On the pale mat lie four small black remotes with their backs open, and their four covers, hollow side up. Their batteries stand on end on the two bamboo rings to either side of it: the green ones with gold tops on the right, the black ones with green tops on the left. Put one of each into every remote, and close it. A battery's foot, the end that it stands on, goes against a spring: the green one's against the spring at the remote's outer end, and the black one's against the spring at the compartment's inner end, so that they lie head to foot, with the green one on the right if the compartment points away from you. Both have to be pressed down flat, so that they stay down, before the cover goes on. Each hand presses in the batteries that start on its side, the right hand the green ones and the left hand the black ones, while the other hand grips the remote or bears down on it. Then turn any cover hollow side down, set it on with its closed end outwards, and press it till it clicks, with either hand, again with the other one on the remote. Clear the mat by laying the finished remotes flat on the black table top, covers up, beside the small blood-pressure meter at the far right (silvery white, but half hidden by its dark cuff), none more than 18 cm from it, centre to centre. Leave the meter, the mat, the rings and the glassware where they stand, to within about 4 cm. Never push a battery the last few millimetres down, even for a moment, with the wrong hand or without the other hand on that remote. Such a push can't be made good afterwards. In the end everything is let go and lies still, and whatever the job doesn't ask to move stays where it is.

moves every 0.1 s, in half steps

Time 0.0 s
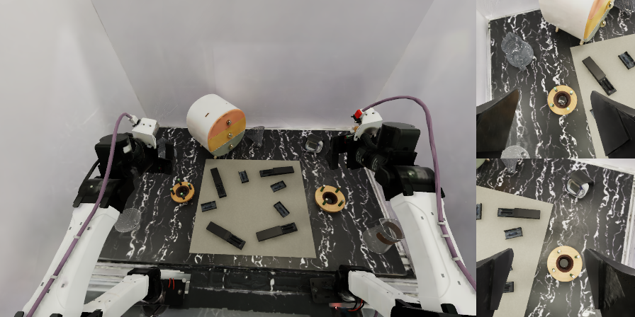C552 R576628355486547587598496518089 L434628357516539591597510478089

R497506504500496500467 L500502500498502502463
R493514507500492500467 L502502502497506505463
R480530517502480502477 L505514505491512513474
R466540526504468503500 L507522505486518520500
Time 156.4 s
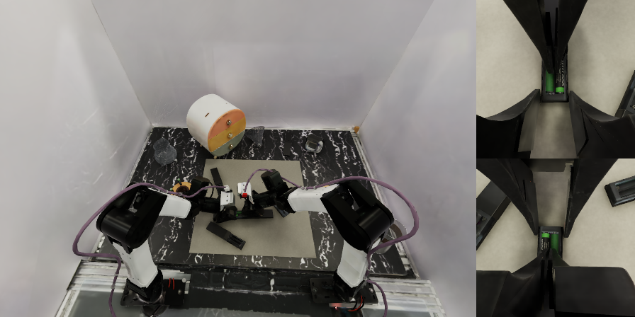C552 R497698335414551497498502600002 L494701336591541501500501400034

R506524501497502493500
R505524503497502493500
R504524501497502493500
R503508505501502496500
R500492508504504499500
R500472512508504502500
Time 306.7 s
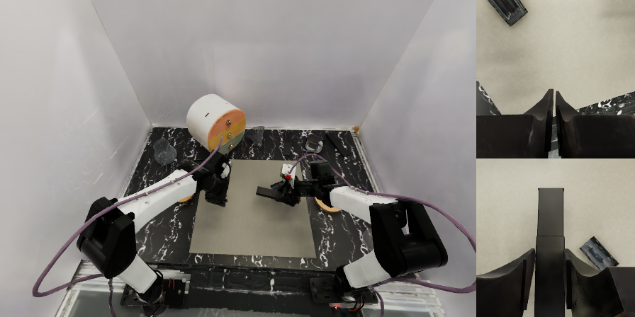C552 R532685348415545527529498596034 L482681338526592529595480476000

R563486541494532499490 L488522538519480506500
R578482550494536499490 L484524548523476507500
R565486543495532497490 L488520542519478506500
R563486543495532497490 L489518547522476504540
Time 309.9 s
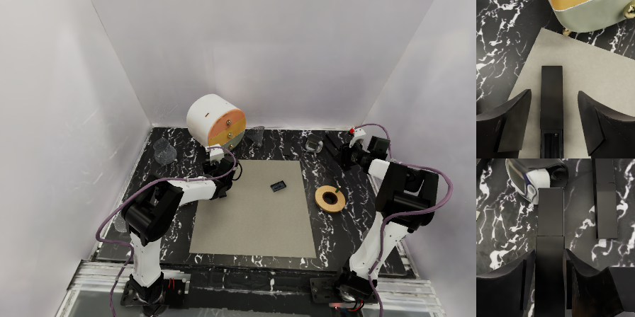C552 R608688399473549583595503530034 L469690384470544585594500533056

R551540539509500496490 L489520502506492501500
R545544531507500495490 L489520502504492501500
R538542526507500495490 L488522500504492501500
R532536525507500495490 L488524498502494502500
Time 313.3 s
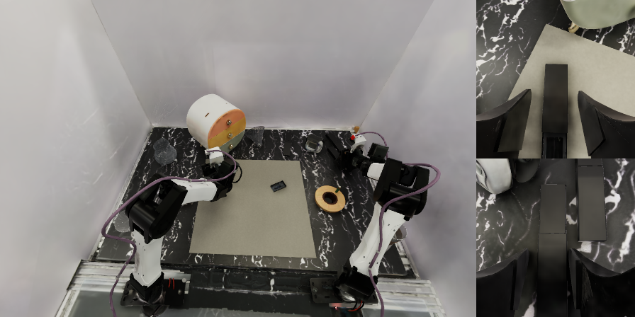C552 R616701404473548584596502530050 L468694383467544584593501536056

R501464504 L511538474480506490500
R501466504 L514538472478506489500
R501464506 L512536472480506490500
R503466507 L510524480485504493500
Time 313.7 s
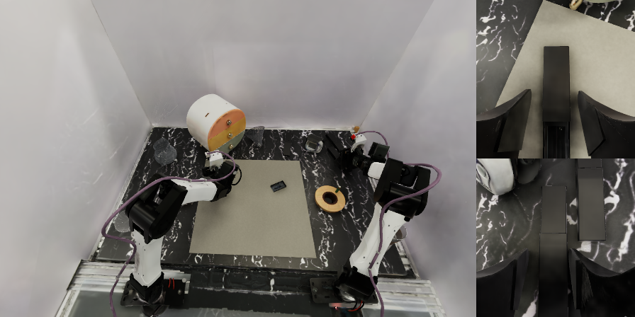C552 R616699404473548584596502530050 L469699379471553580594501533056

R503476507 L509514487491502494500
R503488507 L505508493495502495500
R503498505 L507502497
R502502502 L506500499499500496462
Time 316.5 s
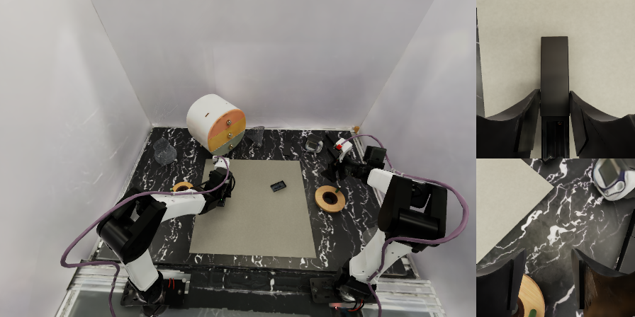C552 R587684378446549568577495564056 L479695365511561578599500486034

R408518419493466507500 L560462485517548495490
R412522417490468508500 L556462485517546495490
R411520415490466508500 L558460485517548495490
R411520415490466508500 L558460483518550493490
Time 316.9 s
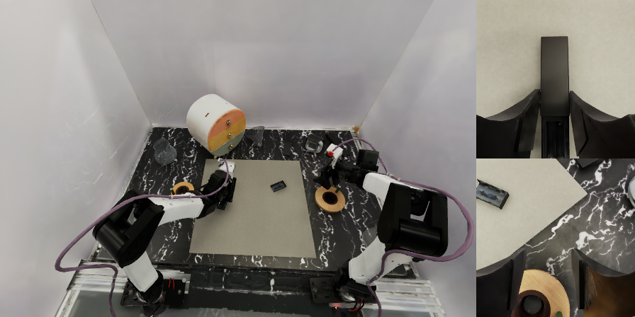C552 R577684371438549561568495573056 L483695362524561575595500470034

R415520416490468508500 L556462483518548493490
R413522413488466508500 L557464481518548493490
R412520411488466508500 L557462479518548493490
R417522414488468510500 L557462481518548493490
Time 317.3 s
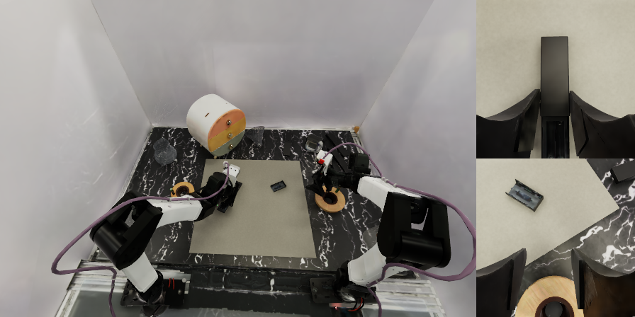C552 R565684362430550550555494583056 L488695357539562568587499451034

R416522410488468510500 L557460479518548493490
R416522408488468510500 L560462477518550491490
R419520413486470509500 L556462476518548491490
R418520410486470509500 L560462477518550491490
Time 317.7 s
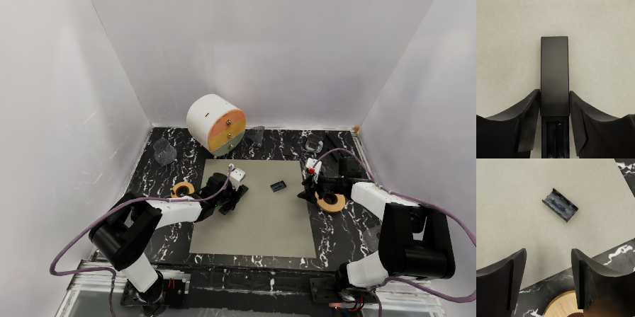C552 R554684353424551540543494590056 L493695353552562560577498436034

R418518410486468507500 L563458478520552492490
R427522414484472507500 L563454482520550490490
R435520418484474507500 L566460476518554491490
R440522421484476507500 L567468470516560491490
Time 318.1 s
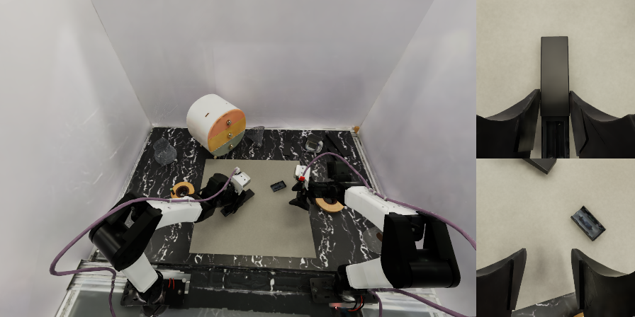C552 R544683345419551530531493595056 L498695349563560549563498422034

R455524430484482507500 L572468465516566491490
R467524440484486507500 L575472462516570493490
R482522456484492507500 L576476458514570493490
R489522463484494507500 L572484453511570494490
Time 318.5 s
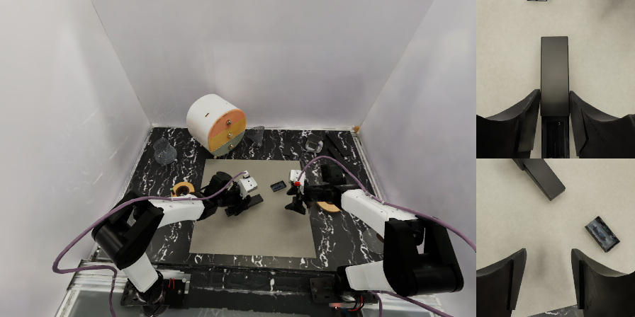C552 R540683341418551525525493597056 L505693344575558532540499408034

R491522464484496507500 L567488452509568494490
R492522466484496507500 L565490452509568494490
R492522466484496507500 L557496460509558494490
R492522466484496507500 L550502465509550494490
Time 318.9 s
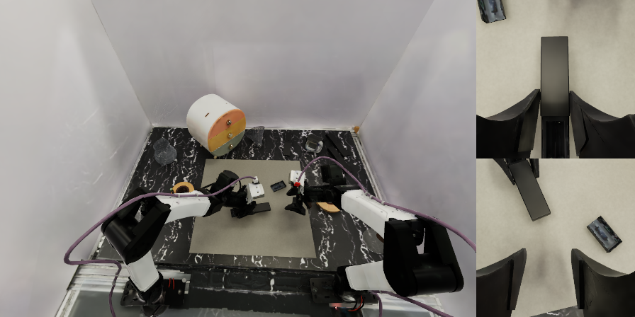C552 R540684340417551524525495597056 L511694338580558512516499401034

R494520470485496505500 L536510472507538493490
R494514478489498504500 L527512479507528493490
R496508489491498502500 L523508486505520493490
R497506493 L522502490507516493490
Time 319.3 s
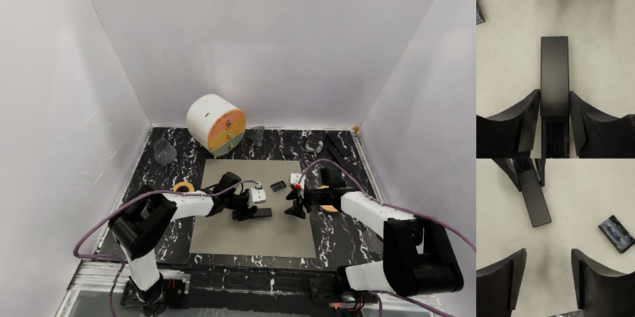C552 R539685337416550520523500597056 L512698336580559505508499400034

R498504498 L522504492505516493490
L522506492505514493490
L520510492505514493490
R499498504 L520506494508512491490
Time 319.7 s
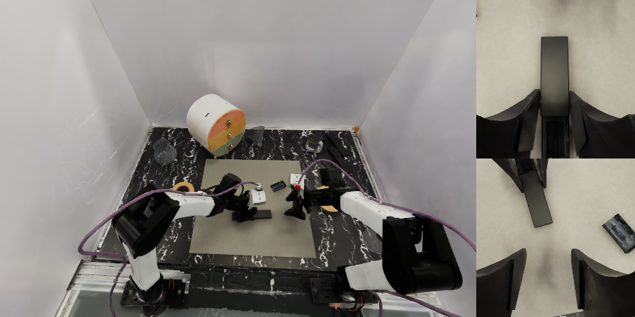C552 R539686336416550519523502597056 L512700335580560504507497400034

R499498504 L522500494508512489490
R501498504 L522502494508512491490
R501498504 L520502492508512491490
R501496504 L518502491506512491490
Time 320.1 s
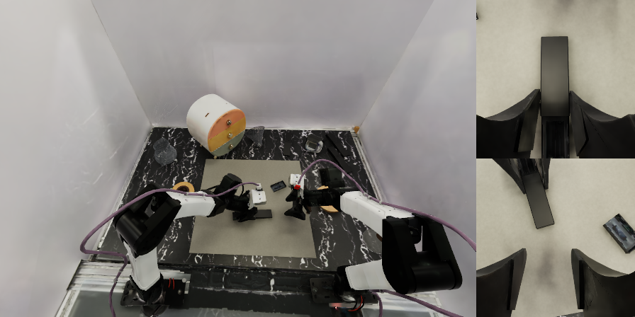C552 R539686336416550519523502597056 L513700335580559504506498400034

R501496504 L518500491506512491490
R501496504 L518500491505512493490
R501496504 L516500491505512493490
R501496504 L516500491505512493490
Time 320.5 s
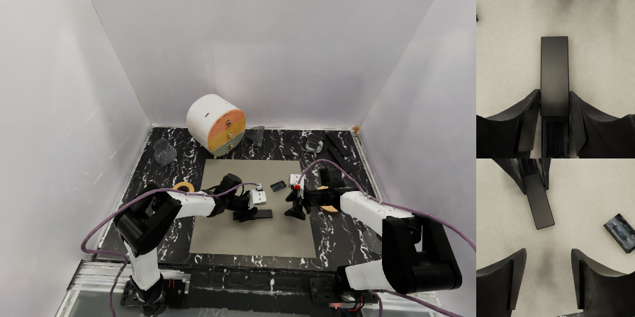C552 R539686336416550519523502597056 L513700335581559504505499400034

R501496506 L514500491505510493490
R501496504 L512500492503508495490
R501496504 L505498495503506496490
L502498498
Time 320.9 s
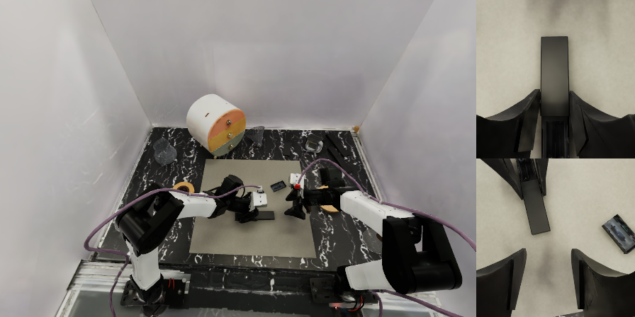C552 R539686336416550519523502597056 L515700334583556501501501400034

hold
hold
hold
L498484502500498502523
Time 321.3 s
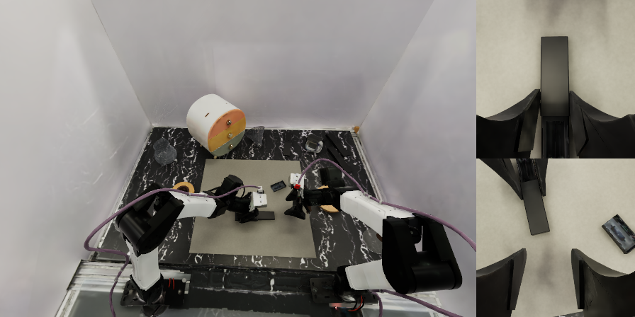C552 R539686336416550519523502597056 L515700334583556501500501400034

L498468502500498502523
L498468502500498502521
L500468502
L503466507
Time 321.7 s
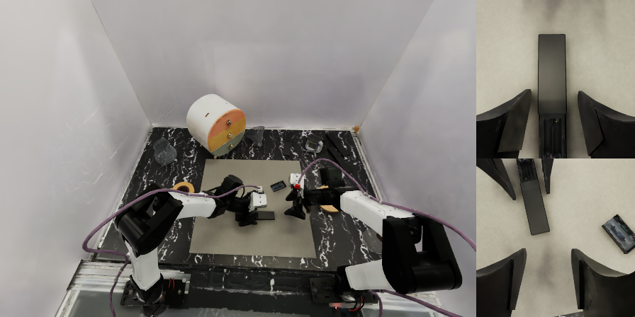C552 R539686336416550519523502597056 L515700333582557500500500400056

L503468507
L504468509
L504468509
L506470509
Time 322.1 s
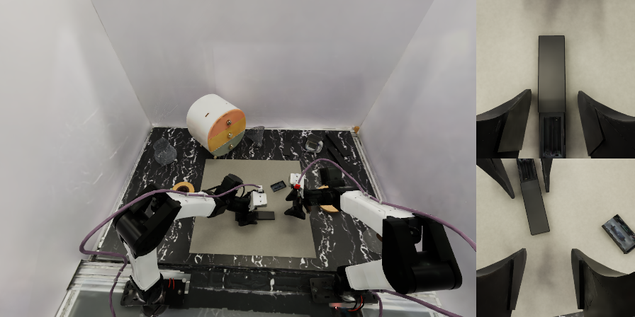C552 R539686336416550519523502597056 L515698333582557500500500400056

L504480509
L497488505
L489492504
L476480506499496506500
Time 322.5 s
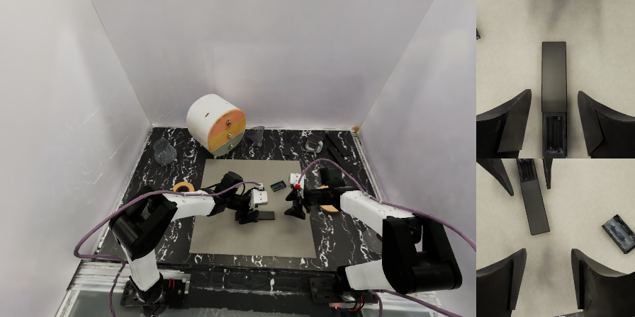C552 R539686336416550519523502597056 L515695334582557500500500400056

L465466511500496508500
R498502500 L441462519501498515500
R494502499 L422466525501498525500
R494502501 L422486521499498524500
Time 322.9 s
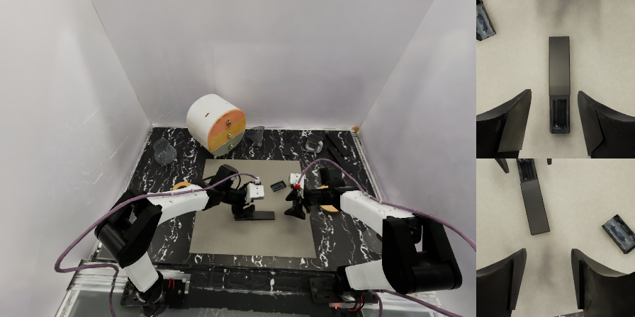C552 R539686336416550519523502597056 L509687336580560502500503400056

R484504499502498500500 L413504515495498534500
R474506499502496500500 L404516510494498540500
R468508498502494500500 L395516514495498544500
R455510499500492500500 L388512519497498544500
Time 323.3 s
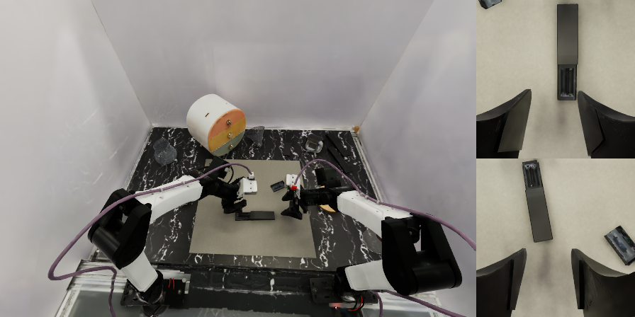C552 R534685336414549516518499598056 L498685339570571502501502400056

R447514502500492500500 L384510518497500546500
R440514504500492500500 L385510514497500546500
R433514507500492500500 L383508514495500548500
R433512511502492500500 L380512511495500548500
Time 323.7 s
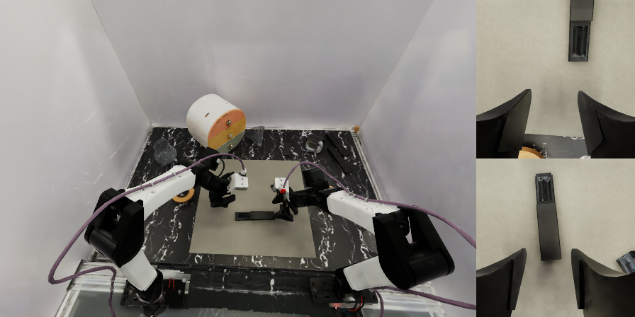C552 R525687333413549508509500600056 L484683344557582504501504400056

R433512511502492500500 L380514511492500549500
R439516510502492500500 L380518511492500549500
R445518510502494500500 L380518511490500551500
R449518510502496500500 L380524509488500551500
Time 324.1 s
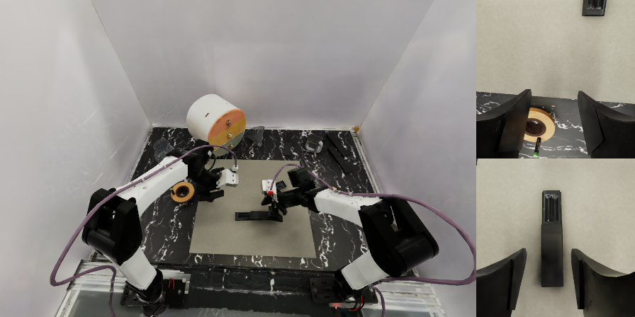C552 R516690332413549501501500600056 L470679348541591506501506400056

R459522510 L378526508486500552500
R469524512502500500500 L376526508486500552500
R477524514 L384522508486500548500
R488530510 L384520508486500548500
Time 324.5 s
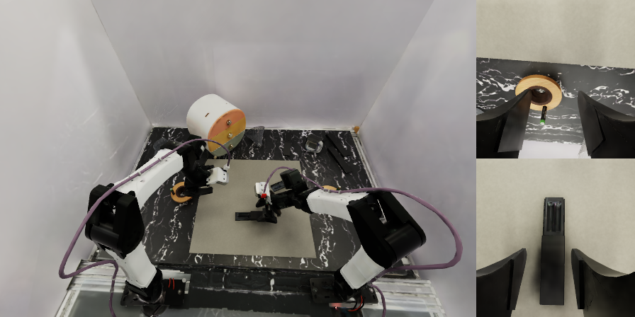C552 R511693332413550498498501600056 L456678351523597506501506400056

R493534507500504498500 L382518507486500548500
R497534504 L395518506487500544500
R502538498 L393516507487500546500
R503540496 L390516509487500546500
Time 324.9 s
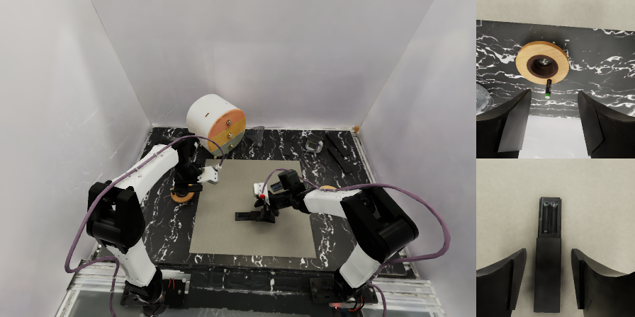C552 R510695333413549499498499600056 L445677354508600506501506400056

R505534495 L407518504486500540500
R505536493496504497500 L412524503487500536500
R506534491496504497500 L418528500487500534500
R506530491496504497500 L433538501486500530500
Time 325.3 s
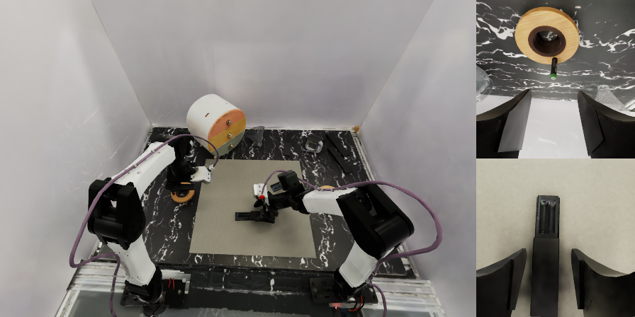C552 R510697334413549499498499600056 L433677357493600506500506400056

R506528489496504497500 L445548499487500524500
R506524489496504497500 L460558496486500518500
R506522489495504497500 L470560496487500514500
R508522489495504497500 L473558493487498512500
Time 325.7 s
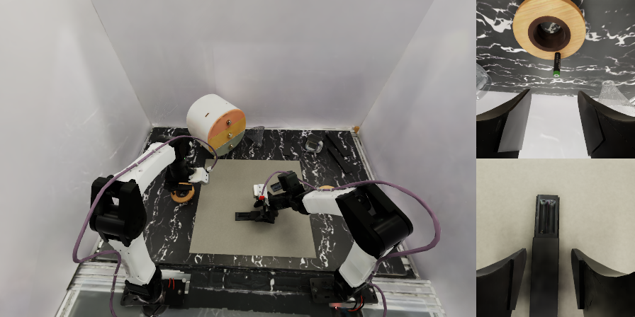C552 R510698334413549499498498600056 L431679358488599506500506400056

R508524489495504497500 L475560491486498511500
R506522489495504497500 L476558489488498510500
R503514495 L476558489488498510500
L476558489486498509500
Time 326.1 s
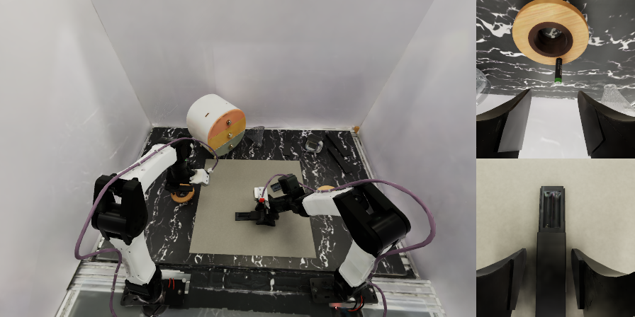C552 R511701332414550499500501600056 L431682359488599506500506400056

R500496502 L475558491486498509500
R500498502 L476554489486498509500
L476550487488498510500
L476546485488498510500
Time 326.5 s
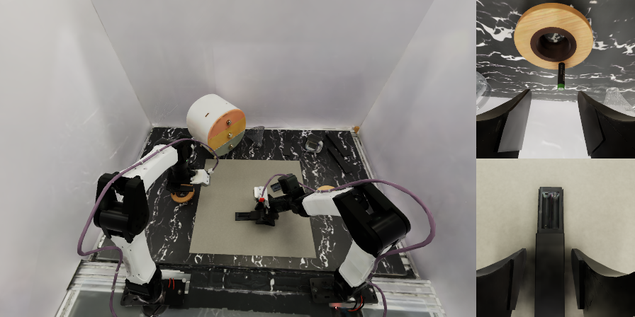C552 R511701333413550500500501600056 L431685360488599506500506400056

L475544483486498509500
L477542483486498509500
L475540481486498509500
L475540481486498509500
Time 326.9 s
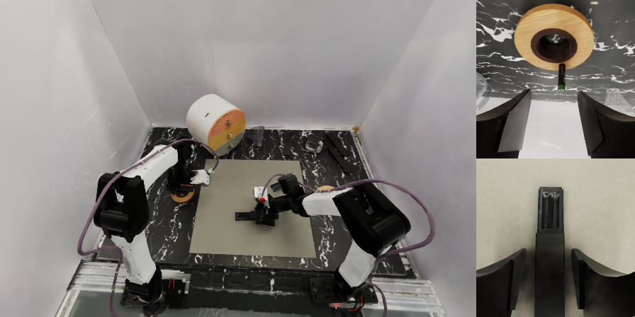C552 R511701333413550500500501600056 L430685360488599506500506400056

L475540481486498509500
L479536484488498508500
L486522489493498507500
L495506497
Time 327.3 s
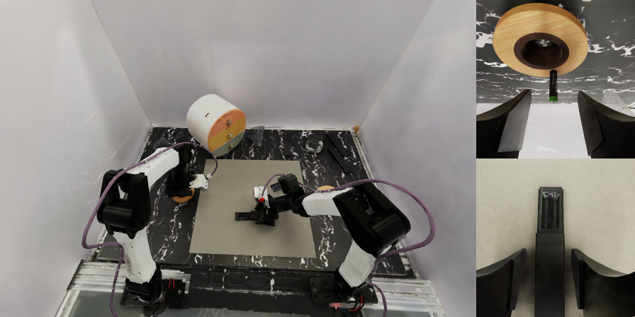C552 R511701333413550500500501600056 L427690357484599499501500400056

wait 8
L502498502
hold
hold
hold
hold
hold
hold
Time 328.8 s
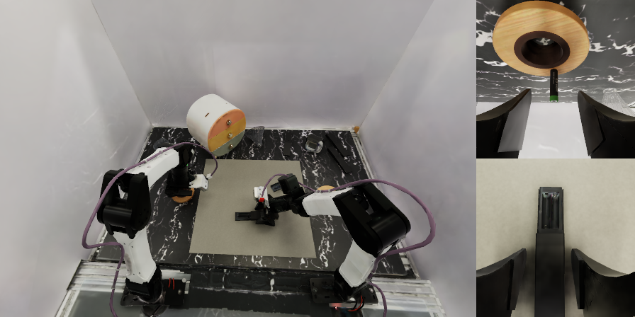C552 R511701333413550500500501600056 L427690357483599500501500400056

R500498498500500500462 L502498502500500498460
R500498500500500500462 L502498502500500498460
R500498500500500500473 L502498502500500498460
R500498500500500500486 L502498502502500500483
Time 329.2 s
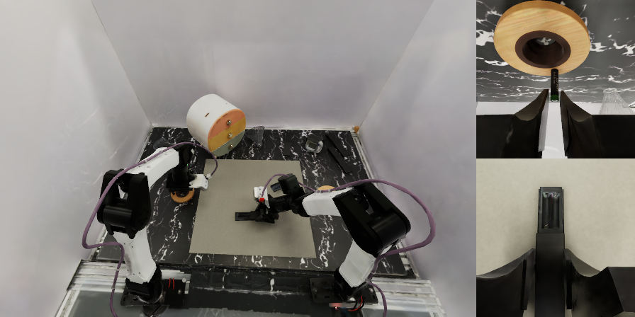C552 R511701333413550500500501600034 L427690358483599500501500400011

R500498500500500500485 L502498502500500500489
R500498500500500500485 L500500502500500500492
L498500500500500500492
L498502500500500500492
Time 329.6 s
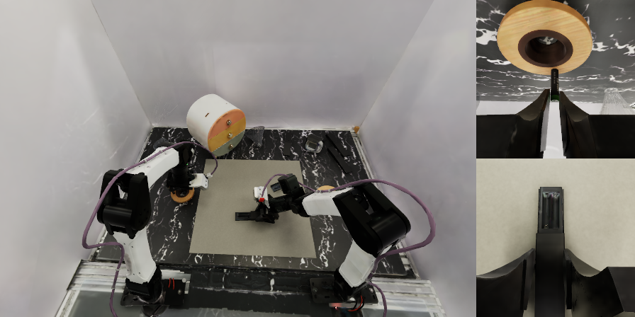C552 R511701333413550500500501600034 L427690358483599501501501400009

L502486502502500498492
L503470507506500499492
L505454507507502497492
L506442501505502497492
L518438489502502488492
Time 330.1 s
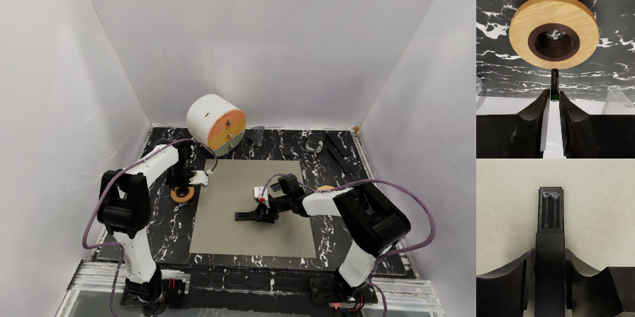C552 R511701333414550500500501600034 L428687360484599503501503400009

L533438478502502482492
L554456462500502467492
L573474449498502457492
L592490445496504448492
